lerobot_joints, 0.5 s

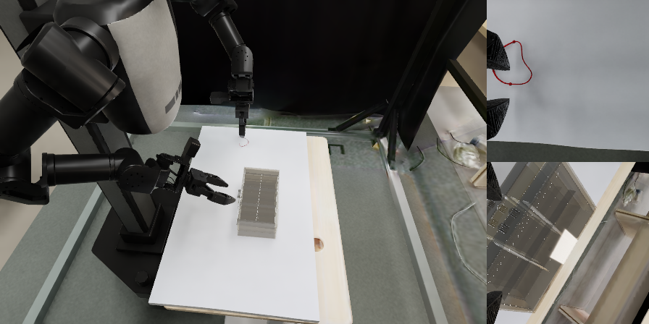R joints 47 -11 26 -120 29 15 -13, 247 -86 127, 84 13 -53, 37 -85 37, 92. L joints -36 68 -82 -102 -66 -31 -44, 241 314 32, 0 0 -100, -1 100 0, 29. Camera 331 -637 908, -6 66 -75, 100 9 0
{"right_j1.pos": 47.2, "right_j2.pos": -11.4, "right_j3.pos": 25.5, "right_j4.pos": -119.6, "right_j5.pos": 29.0, "right_j6.pos": 15.0, "right_j7.pos": -13.3, "right_grip.pos": 100, "left_j1.pos": -36.2, "left_j2.pos": 67.6, "left_j3.pos": -81.6, "left_j4.pos": -101.9, "left_j5.pos": -66.2, "left_j6.pos": -30.7, "left_j7.pos": -43.5, "left_grip.pos": 32}

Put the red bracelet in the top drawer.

{"right_j1.pos": 45.9, "right_j2.pos": -9.1, "right_j3.pos": 28.8, "right_j4.pos": -118.7, "right_j5.pos": 17.8, "right_j6.pos": 17.4, "right_j7.pos": -20.5, "right_grip.pos": 100, "left_j1.pos": -36.1, "left_j2.pos": 66.2, "left_j3.pos": -82.4, "left_j4.pos": -99.9, "left_j5.pos": -68.5, "left_j6.pos": -31.2, "left_j7.pos": -41.7, "left_grip.pos": 27}
